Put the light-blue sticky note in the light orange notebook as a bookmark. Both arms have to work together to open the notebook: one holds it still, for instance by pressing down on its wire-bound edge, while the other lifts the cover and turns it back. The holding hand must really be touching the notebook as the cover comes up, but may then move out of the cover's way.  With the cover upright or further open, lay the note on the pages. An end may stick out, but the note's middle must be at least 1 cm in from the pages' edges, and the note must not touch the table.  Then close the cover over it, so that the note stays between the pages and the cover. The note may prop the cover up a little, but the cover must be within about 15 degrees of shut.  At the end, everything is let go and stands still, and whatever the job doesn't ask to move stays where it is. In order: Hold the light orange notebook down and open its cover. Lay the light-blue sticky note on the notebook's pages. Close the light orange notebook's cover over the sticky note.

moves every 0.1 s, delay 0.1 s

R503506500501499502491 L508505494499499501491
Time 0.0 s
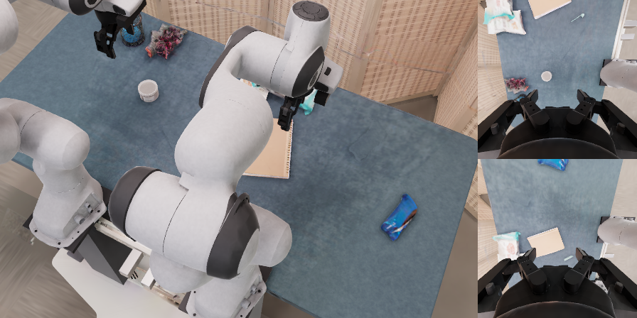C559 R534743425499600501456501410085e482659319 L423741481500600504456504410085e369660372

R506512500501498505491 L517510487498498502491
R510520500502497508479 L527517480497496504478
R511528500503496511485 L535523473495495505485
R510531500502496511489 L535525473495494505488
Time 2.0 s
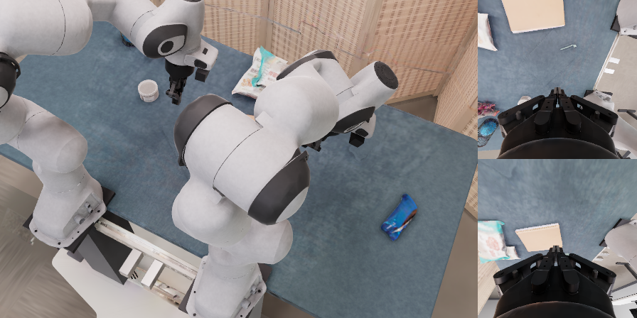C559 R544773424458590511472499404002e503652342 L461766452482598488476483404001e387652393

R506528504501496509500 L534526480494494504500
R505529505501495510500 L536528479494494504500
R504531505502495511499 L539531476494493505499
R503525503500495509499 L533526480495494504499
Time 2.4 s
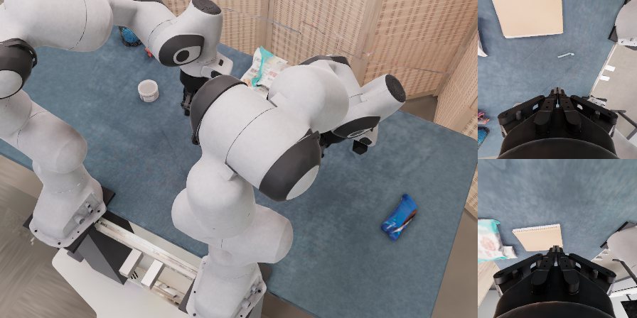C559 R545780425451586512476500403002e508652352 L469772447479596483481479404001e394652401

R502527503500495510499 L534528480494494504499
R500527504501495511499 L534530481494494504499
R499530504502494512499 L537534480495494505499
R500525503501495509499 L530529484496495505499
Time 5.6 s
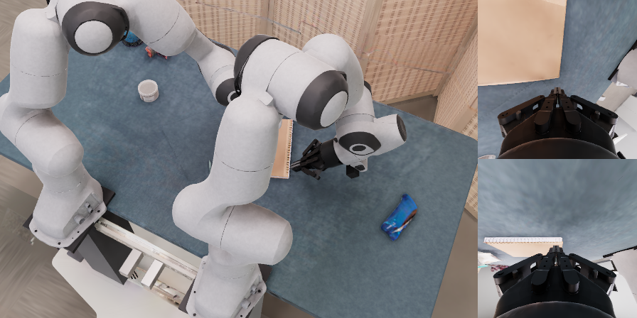C559 R541807426430571509488500401002e523665387 L496806431472591469497467406001e426668435

L499498500
L498498500
L498499500
L498499500
L498499500
L498499500
L498499500
L498499500
L498499500
L498499500
L498499500
L498499500
L498499500
R497503500 L497505498
R494508501 L496511496
R494512501 L498516496
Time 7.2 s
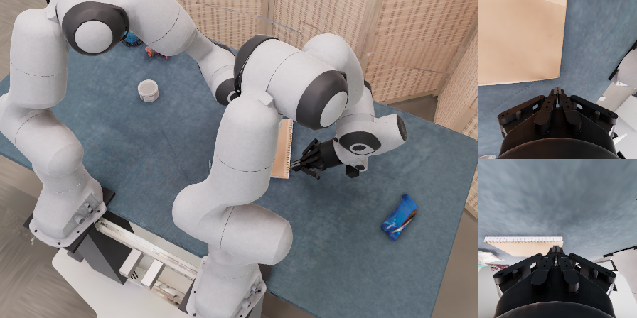C559 R541806427430570509487500401002e523665387 L496806430471591469497467406001e426668435

R495516500 L501521497
R497516499 L503518498
R499519498 L506518498
R500521498 L508518498
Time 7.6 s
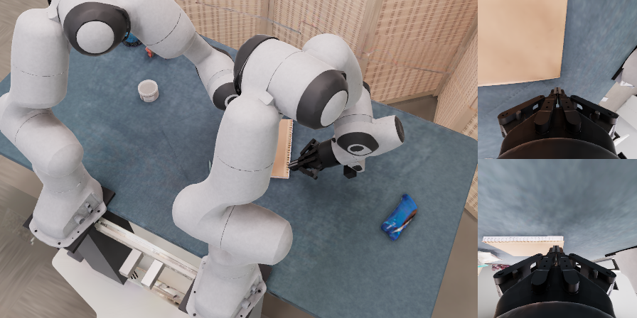C559 R539807427429569510486500401002e523666388 L494809430471591470496467406001e427669436

R500522499 L509516498
R500523499 L510514498
R501521499 L511512499
R502520500 L513509499
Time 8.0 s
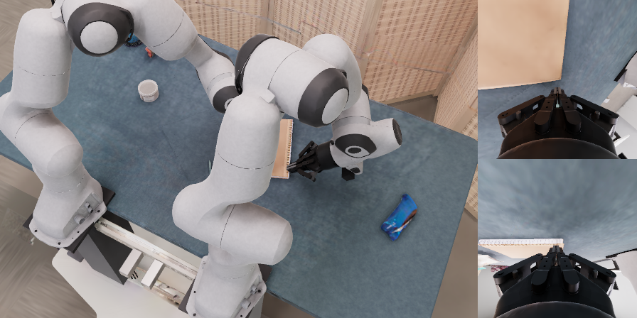C559 R538810427429569510486500401002e524667390 L494811429471591470496468405001e428670436

R502520500 L514508500
R502518500 L516508500
R503517500 L516508499
R503517500 L514508499
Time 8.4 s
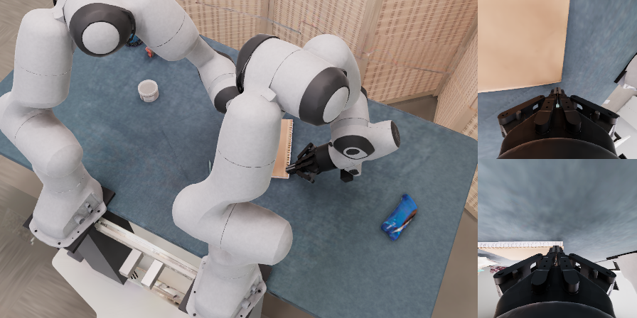C559 R538811427429569510486500401002e524667391 L496812429472591470496468405001e429671437

R503517500 L512508499
R503517500 L509508499
R503516500 L508507500
R503516500 L508507500
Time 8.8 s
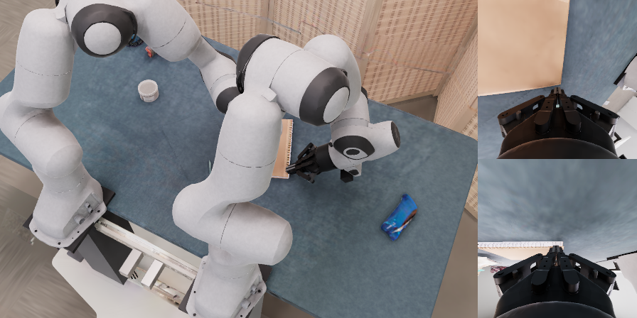C559 R538812427429569510486500401002e524668391 L497812429472591470496468405001e430671437

R503516500 L508507500
R502516500 L507506500
R502516500 L505505499
R502516500 L503503499
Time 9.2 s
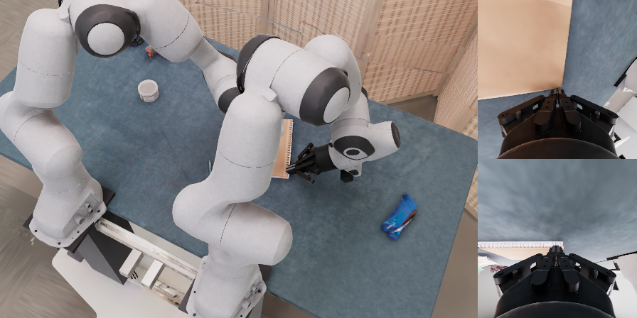C559 R538812427428569510486500401002e524668391 L498813429472591470496467406001e431672438

R502516500 L503501499
R502516500 L503501499
R502516500 L503501499
R502516500 L503501499
R502516500 L504498499
R502516500 L504495499
R502516500 L504491499
R502516500 L505487499499500498499
R502516500 L505481499499500495499
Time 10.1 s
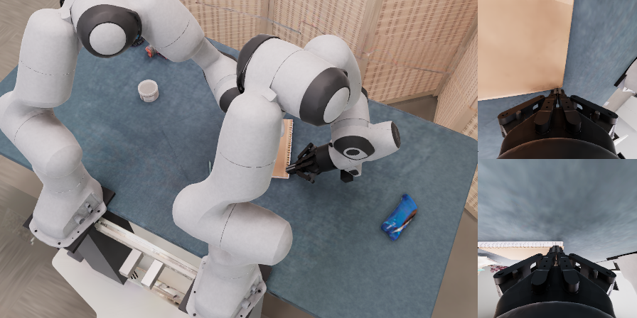C559 R538812427428569510486500401002e524668391 L498813429471591469497467406001e431673438

R502516500 L506475499499500492499
R502516500 L507468499498499488499
R502516500 L507462498498500485499
R501516500 L508459498498500481499
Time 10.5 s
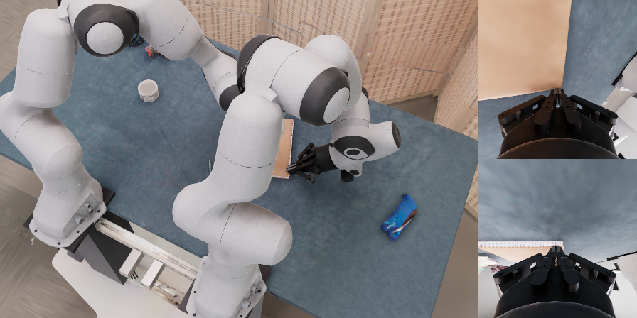C559 R538812427429569511486501401002e525668391 L499810430474591468496466406001e428670437

R500516500 L508459498499500479499
R499516499 L509462497499500477499
R498516499 L509465497499500476499
R498516499 L502476500499500474499
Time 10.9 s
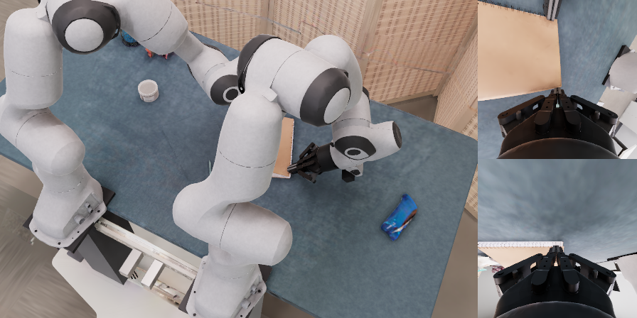C559 R539812427429570511486501401002e525668391 L502800429490593464491463407001e421664433

R497516499 L495487502500500473499
R496512499 L493505511501500473499
R496508499 L492519520501500474499
R497502498 L499517526502500476499
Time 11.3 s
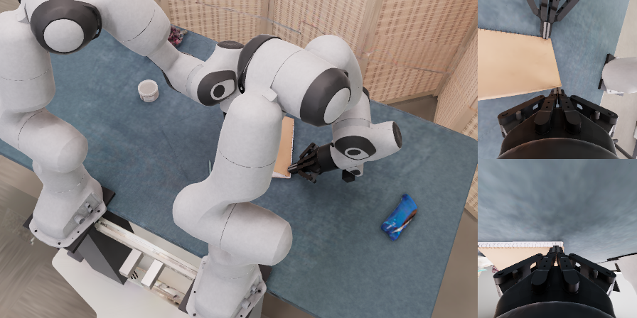C559 R539812427429570511486501401002e525668391 L503799430513591461482463409001e415661431

R498496498 L506512528501500478499
R502492497 L513494518500501482499
R506488497 L518478508499502485499
R508486496 L519472502499502488499
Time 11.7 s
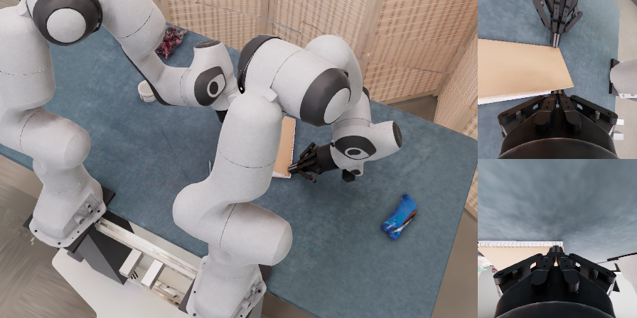C559 R539811427429570511486501401002e525667390 L506800437530587460477466409001e414662435

R514481497 L522465498500502490499
R519476498498499498499 L521462497499502491499
R522474498 L517462497499502493499
R525471504498500498499 L521465497499502493499
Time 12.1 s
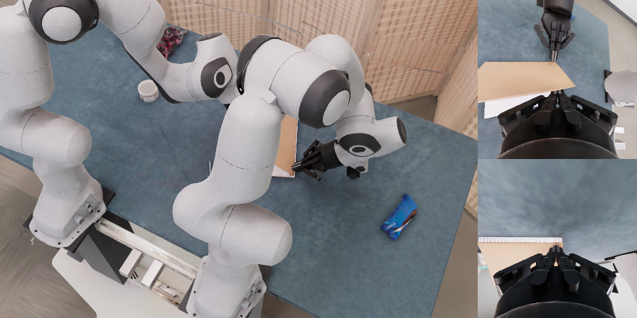C559 R544807427431571510487502401002e524666388 L516790436537582458473466410001e413661435

R527469509498500498499 L525469497499502493499
R525472511497499498499 L524475496499502493499
R524474516497499498499 L530483495498502494499
R524476520497499497499 L535490492497502495499
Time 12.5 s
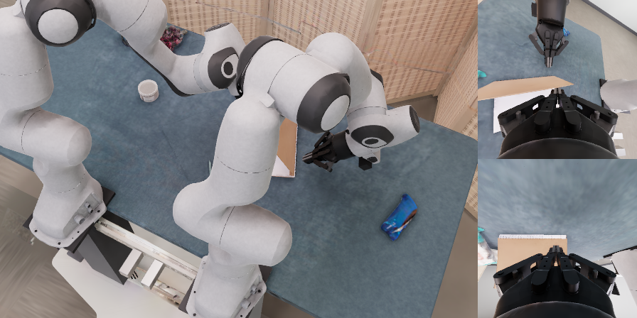C559 R551800431433573511487502401002e524664386 L525782436542580457469468411001e413661434

R521479520497499498499 L535496492497501496499
R520481522496499498499 L538504493497501497499
R519483525496499498499 L541509495
R515489520496499498499 L533511498
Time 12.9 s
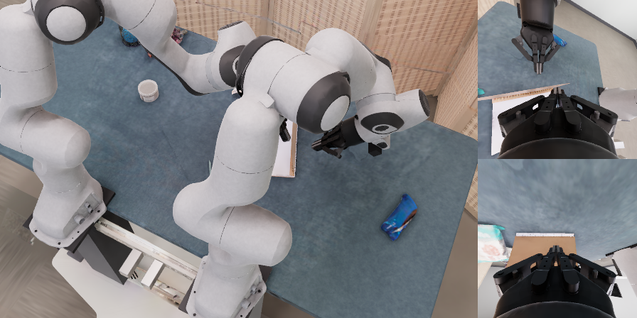C559 R557794439435575512486503401002e524664386 L536780433544577453466466412001e418665438

R513493520496498498499 L532513499
R512496518495498498499 L530514499
R509499512495498499499 L514507501503503500499
R506501507495498500499 L498501502506507500499
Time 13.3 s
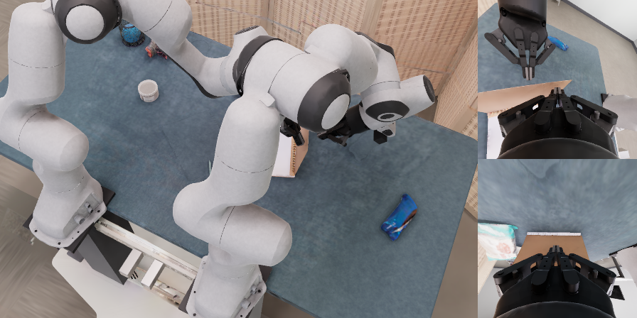C559 R560791445436576512486504401002e524665387 L545783431543576452466465413001e423669442

R503503502496498500499 L478495503509513501499
R502503499496498500499 L463491503512517501499
R502502498496498500499 L452490502514521501514
R502501499496498500499 L443491502516522501506
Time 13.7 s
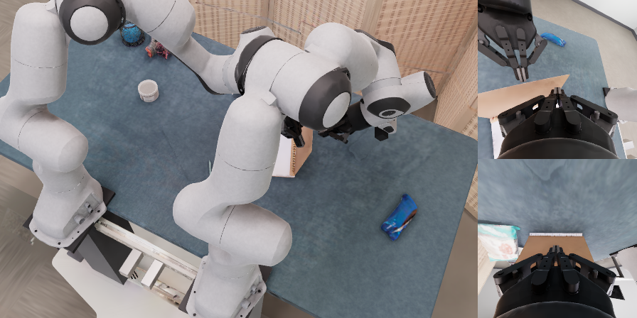C559 R561791446436576511486503401002e525666388 L542783431537580452454471416004e423669441

R502501499497499500499 L437494500517523502513
L434497499517523502500
L433500498518524502515
L433502498518524502508
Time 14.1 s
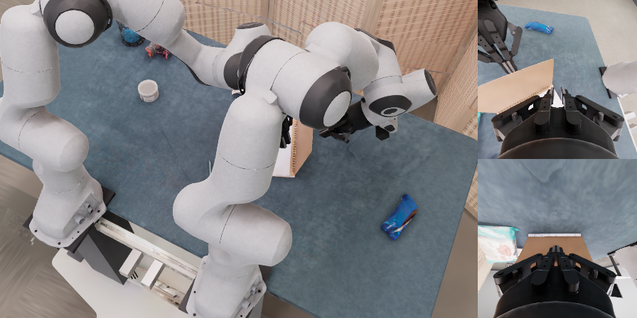C559 R561792445436576508487500401002e525667389 L529783431526586456437481424018e418663434

L433504498518524502514
L433506498517524502508
L433508498517524502514
L434509498517524503508
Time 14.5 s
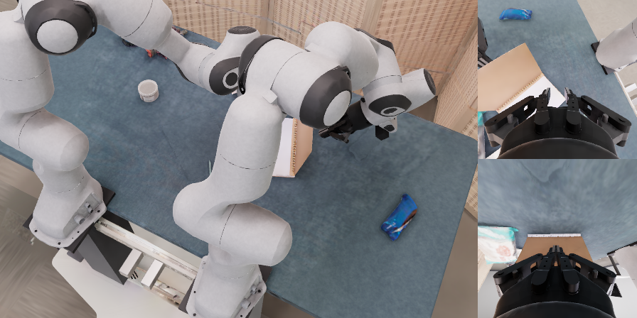C559 R561792446436576508487500401002e525667389 L516785429517592464422490438034e413659426

L434511499517523503515
L435513499518523503508
L437516500518523502507
L439518501518523501500
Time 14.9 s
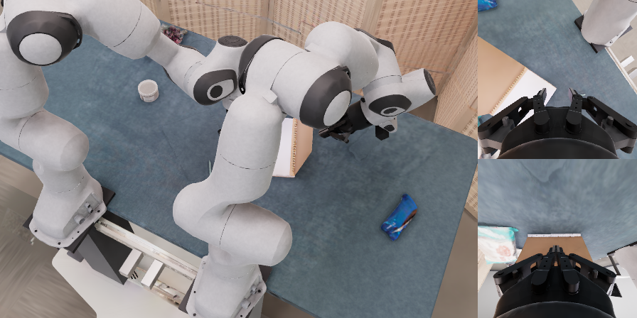C559 R561792445436576508487500401002e525667389 L502788427507596473410495456049e409655418

L442521502518523501500
L447522503517521501500
L456519504515517501500
L463518505513515500500
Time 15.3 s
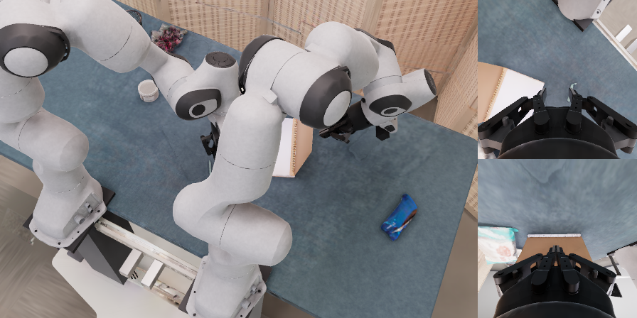C559 R561792445436577508487500401002e525667389 L491794425502599485403498475050e407654412

L469517506511513500500
L473516506510512500500
L475514506508510500500
L479512505506506500500
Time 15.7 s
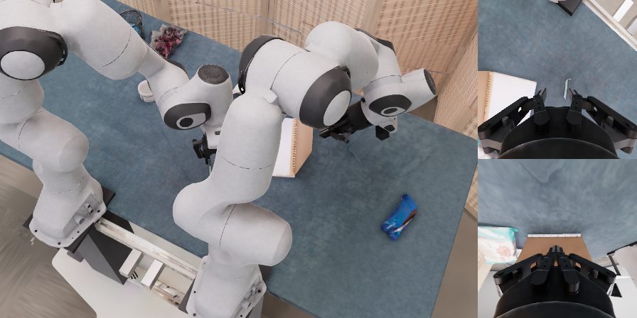C559 R561792445436577508487500401002e525667389 L486798426501600493401500486050e406654411

L482512504505505500500
L484512503505504500500
L485514503505504501500
L485515502504504501500
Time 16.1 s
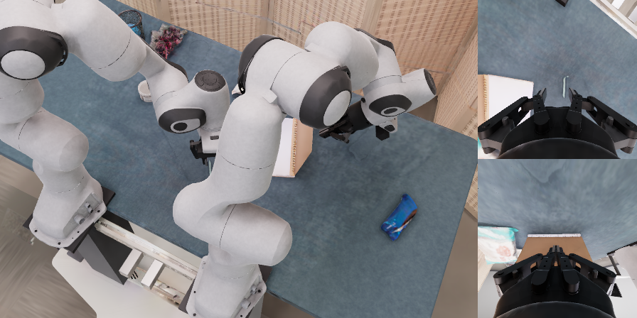C559 R561792445436577508487500401002e525667389 L485800426500600497400500492050e407654412

L486515502503503500500
L486512503
L486510504
L486507505
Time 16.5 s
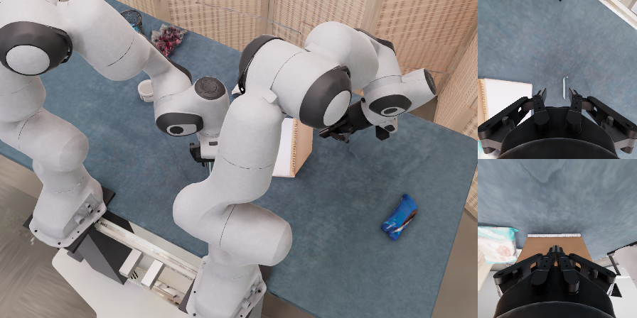C559 R561792445436577508487500401002e525667389 L485802425500600499400500496050e408654414

L487506505
L487505505
L487505505
L488505505
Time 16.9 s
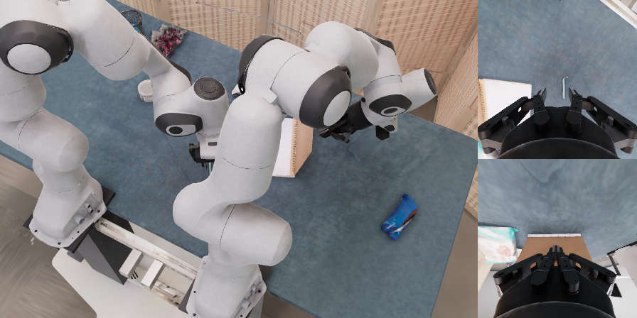C559 R561792445436577508487500401002e525667389 L484803426500600499400500495050e408655415

L491503504
L495500502
L498498501
L500497500
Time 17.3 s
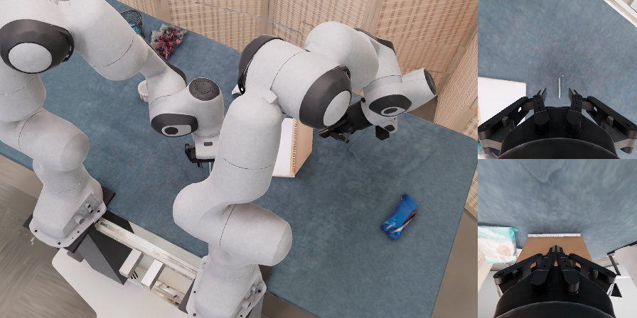C559 R561792445436576508487500401002e525667389 L481804427500600499400500494050e408655415

L501497500
L501497500
L500498500
hold
hold
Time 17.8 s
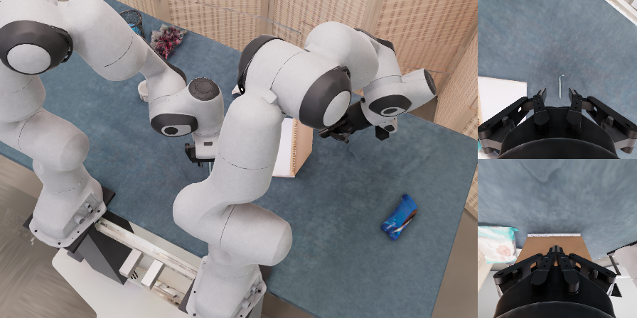C559 R561792445436576508487500401002e525667389 L482803427501600500400501495050e407654414

hold
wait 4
L498505502
L495510505
L495516506500499501492
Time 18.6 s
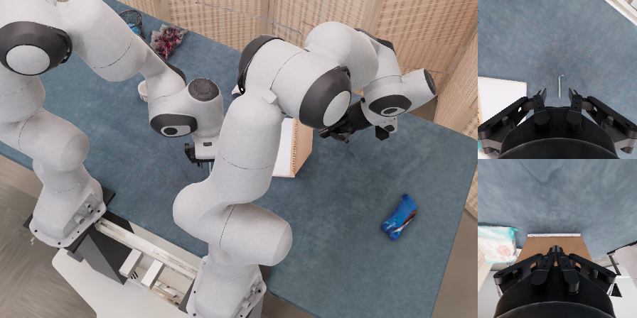C559 R561792445436576508487500401002e525667389 L481804427500600500400500495050e408654415

L497520506499499500492
L500523503498498500494
L503523498497498499492
L504522496497499499492
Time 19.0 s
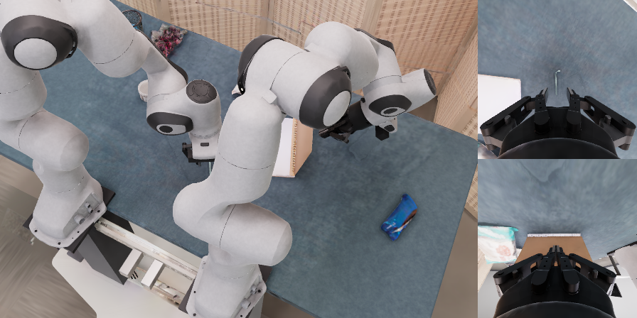C559 R561792445436576508487500401002e525667389 L478807430499600503400499495040e409655418

L506519495497499499493
L507517496497499499500
L508515497497499499500
L508515498
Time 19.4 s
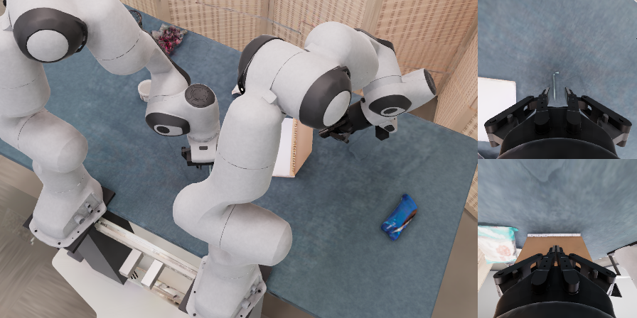C559 R561792445436576508487500401002e525667389 L478811429500600502400500495033e411657423

L508513498
L508512498
L508510498
L508508498
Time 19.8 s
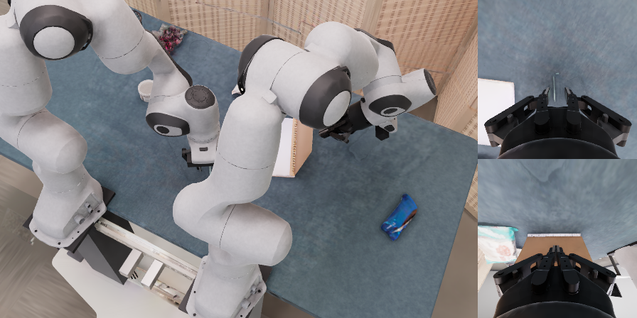C559 R561792445436576508487500401002e525667389 L478812429500600501400500495033e413658425

L508507498499499500467
L507507499499499500467
L506507498498499500470
L504505499498499500481
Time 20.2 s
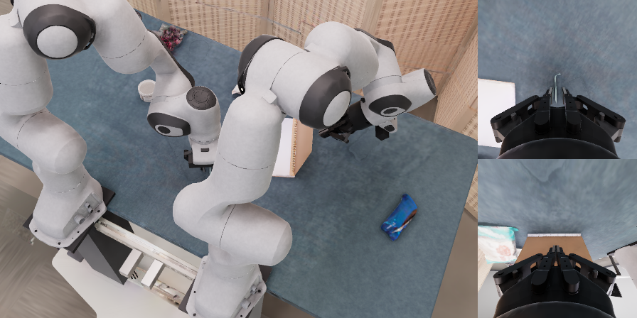C559 R561792445436576508487500401002e525667389 L479813429500600501400500494010e414659426

L503504500499500500491
L500499499e499500501
L500499499
hold
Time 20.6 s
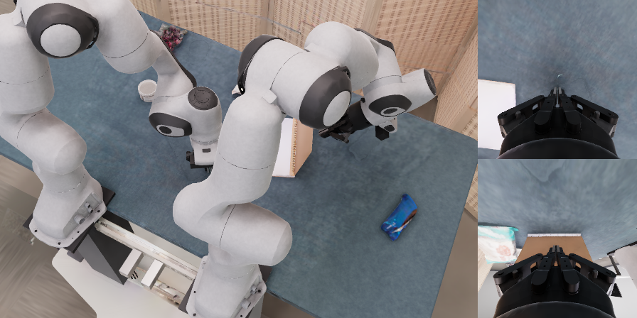C559 R561792445436576508487500401002e525667389 L479814429500600500400500494002e415659427

hold
hold
hold
hold
hold
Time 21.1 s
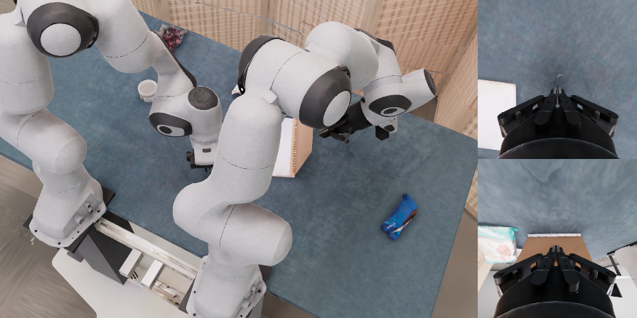C559 R561792445436576508487500401002e525667389 L480814428500600500400500494002e415659427

hold
hold
hold
hold
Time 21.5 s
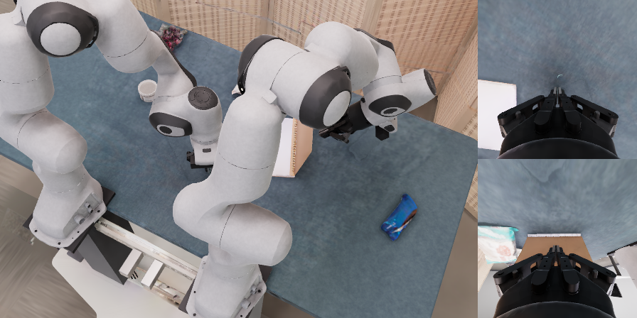C559 R561792445436576508487500401002e525667389 L480814428500600500400500494002e415659427

hold
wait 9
L499496501
L500492501
L501485502500498500498
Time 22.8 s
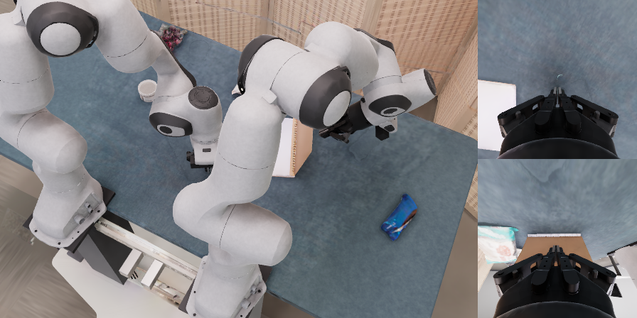C559 R561792445436576508487500401002e525667389 L480813428499600499400499494002e414659426

L503478504500497500498
L505472508499491503498
L507469511498485505498
L512468514497480507498
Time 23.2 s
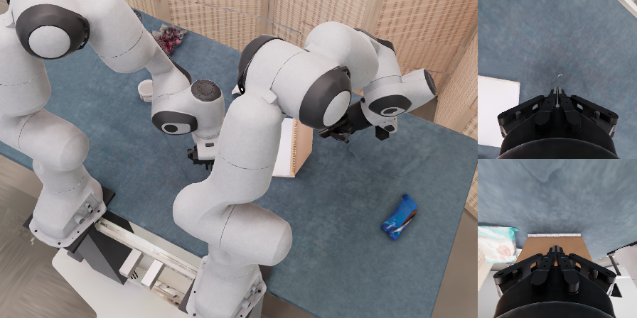C559 R561792445436576508487500401002e525667389 L480808429497600495401496486002e411657423

L517469515495478507498
L521473516494477507498
L524477517493476507498
L526482517493474508498
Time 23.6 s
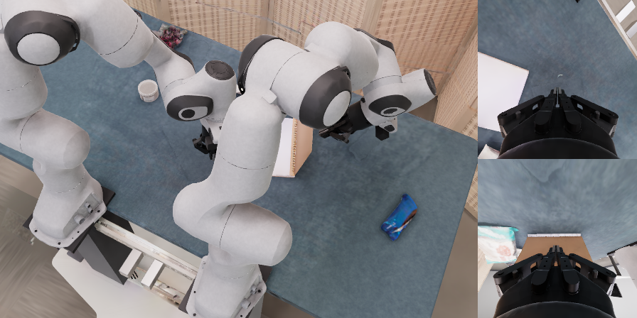C559 R561792445436576508487500401002e525667389 L484799433491599488407487466002e409656420

L528486517492473508498
L530492517491473508498
L532496518491472508498
L533501518490472509498
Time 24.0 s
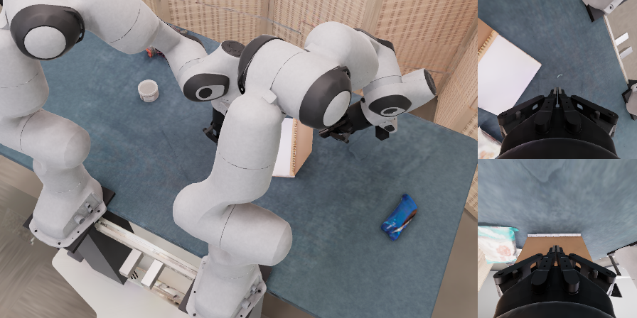C559 R561792445436576508487500401002e525667389 L490794438487597480419478446002e410657426

L534504518490472509498
L535507518490472509498
L536509518491472509498
L535512518491472510498
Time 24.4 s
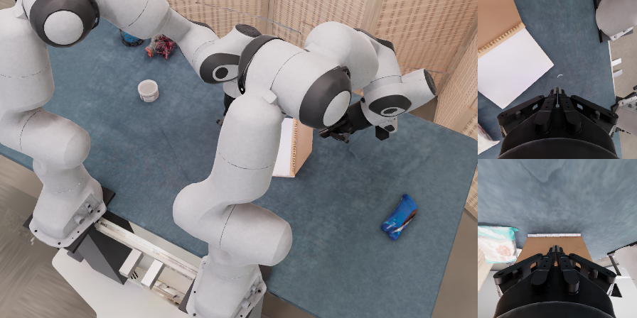C559 R561792445436576508487500401002e525667389 L498793443487594468437467429002e414662436

L535514518491472510498
L534518518491472510498
L533522518491472511498
L530526517492473511498
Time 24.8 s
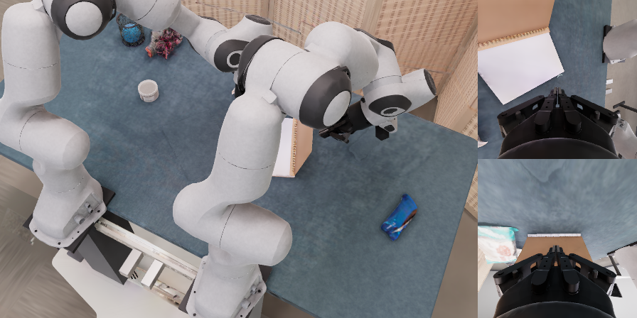C559 R561792445436576508487500401002e525667389 L505795448489589456460456420002e419669445

L527529515492474511498
L521525512494480509498
L517523509496485507498
L514521508498488506498
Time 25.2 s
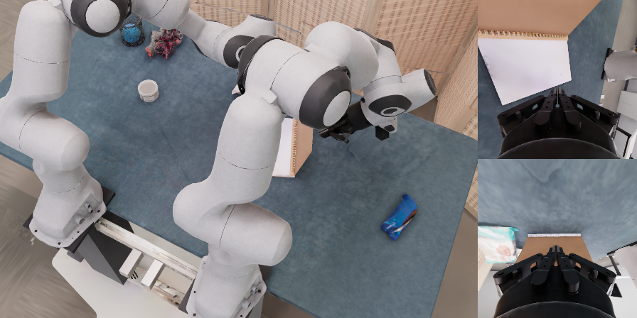C559 R561792445436576508487500401002e525667389 L510801451493585447480447418002e423676452

L512519507499490505498
L511516506500491505498
L509515506501494504498
L508515506501495503498
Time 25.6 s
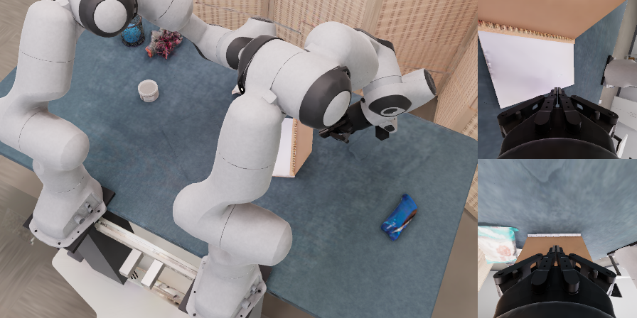C559 R561792445436576508487500401002e525667389 L512805451494583445486444418002e425680454

L508516507502496503498
L508515507502496502498
L507515507502497502498
L507515507502497502498
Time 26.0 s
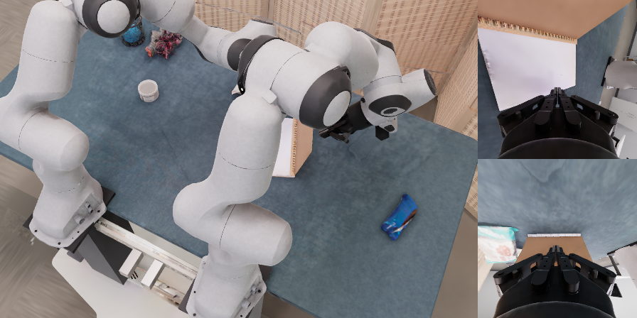C559 R561792445436576508487500401002e525667389 L512806451493583444487444418002e426681455

L507513507503497502498
L507512507503497502498
L507510507503497502498
L507510507503497501498
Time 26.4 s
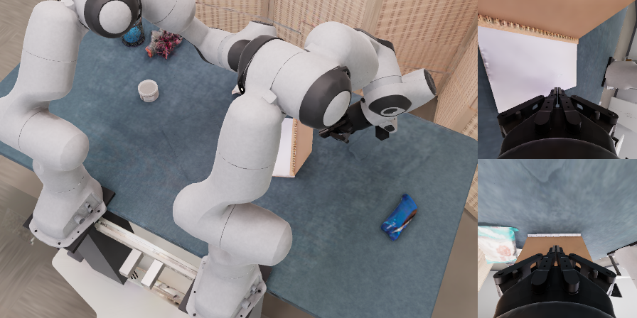C559 R561792445436576508487500401002e525667389 L512807451493582443488443419002e426682456

L506509507503497502498
L506510507503497502498
L506509506503498501498
L504507505
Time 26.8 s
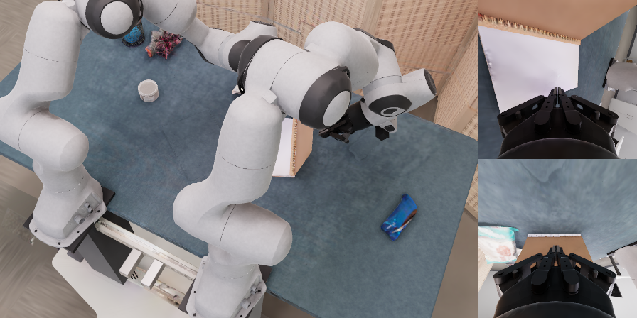C559 R561792445436576508487500401002e525667389 L513809452494583444490444418002e427683456

L502504503
L500502503
L499500502
L499499501
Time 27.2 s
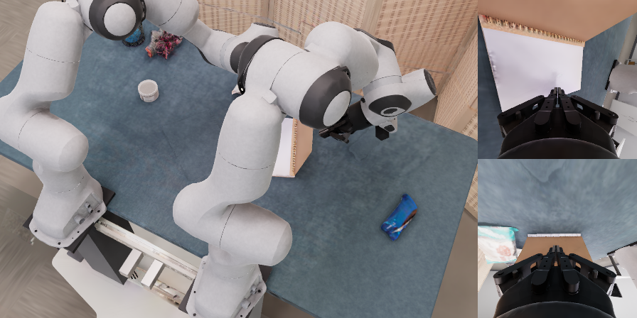C559 R561792445436576508487500401002e525667389 L514810453494584446490445417002e428684456

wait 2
L499499500
L499499500
L499499499
L499498499
L499499499
L499499499
L499499499
L499499499
L499499499
L499499499
L499499499
L499499499500500500515
L499499499500500500515
